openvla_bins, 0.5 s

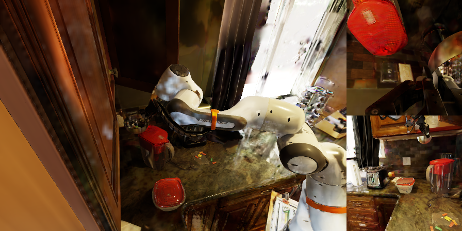R -130 13 824, -46 49 74, -77 20 -61, 7. Camera 922, 0 -83 -56

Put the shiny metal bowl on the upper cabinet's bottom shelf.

115 67 86 142 87 198 0
